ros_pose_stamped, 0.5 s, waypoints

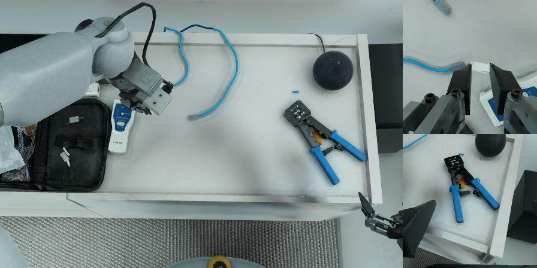R 308 -319 161, 80 25 -55, 30 -95 0, 98. L 495 168 75, -7 -17 -98, -82 57 -4, 21. Camera 156 47 1091, 27 0 -96, 2 -100 0
right_pose: {position: {x: 0.3079, y: -0.3188, z: 0.1612}, orientation: {x: -0.869, y: -0.134, z: -0.471, w: 0.071}}
right_gripper: {position: 0.0984}
left_pose: {position: {x: 0.4946, y: 0.1680, z: 0.0748}, orientation: {x: 0.460, y: -0.883, z: 0.061, w: 0.071}}
left_gripper: {position: 0.0208}

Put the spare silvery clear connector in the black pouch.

left_pose: {position: {x: 0.4865, y: 0.2940, z: 0.0741}, orientation: {x: 0.293, y: -0.955, z: 0.018, w: 0.037}}
left_gripper: {position: 0.0000}
